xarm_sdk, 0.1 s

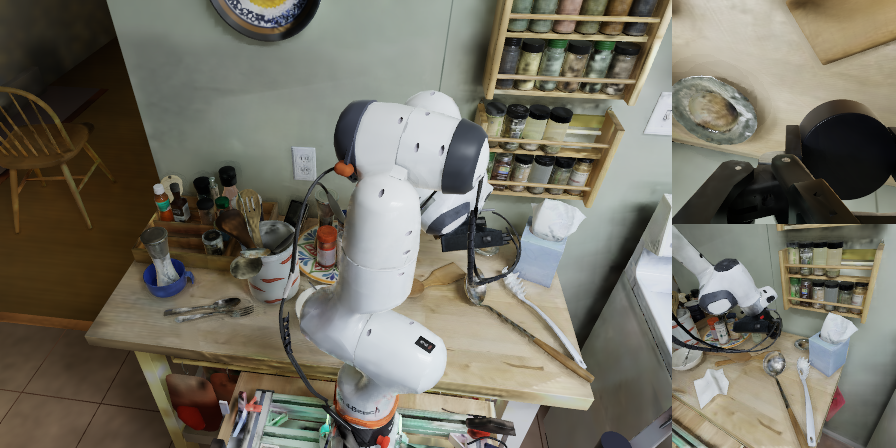R 509 -197 108, 40 -8 -91, -12 98 -14, 50. Camera -499 -13 979, 76 11 -64, 14 -99 0
arm.set_servo_cartesian([509.4, -197.0, 108.2, -171.2, 22.8, -169.4])
arm.set_gripper_position(486)

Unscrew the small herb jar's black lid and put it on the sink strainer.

arm.set_servo_cartesian([539.9, -229.4, 83.9, -179.9, 26.0, -192.5])
arm.set_gripper_position(96)
